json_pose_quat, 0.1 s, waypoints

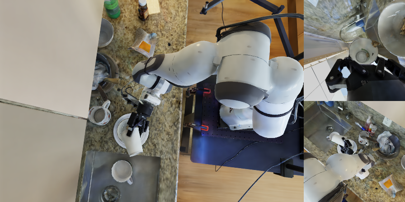R 512 183 331, 27 96 5, -41 16 -90, 81. Camera 431 149 1181, 1 -16 -99, -99 -10 0
{"arm": {"position": [0.512, 0.183, 0.331], "rotation": [0.722, -0.643, 0.247, 0.064], "gripper": 0.081}}

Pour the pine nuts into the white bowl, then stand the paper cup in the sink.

{"arm": {"position": [0.509, 0.183, 0.328], "rotation": [0.726, -0.642, 0.236, 0.075]}}
